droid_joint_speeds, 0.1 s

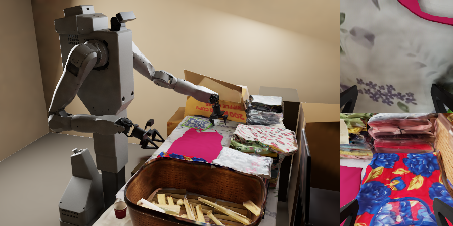R joints 32 -4 -2 126 -5 -26 0, 442 -232 230, 93 4 -36, 3 -100 -1, 89. L joints 22 46 -19 -46 -47 -20 52, 570 662 24, 25 2 -97, -97 2 -25, 89. Camera 1041 -1637 961, -34 88 -34, 93 36 0

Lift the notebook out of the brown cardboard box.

[0.00, 0.00, 0.00, 0.00, 0.00, 0.00, 0.00, 0.01, -0.14, 0.06, 0.04, -0.16, 0.06, 0.06, 0.01, 0.01]
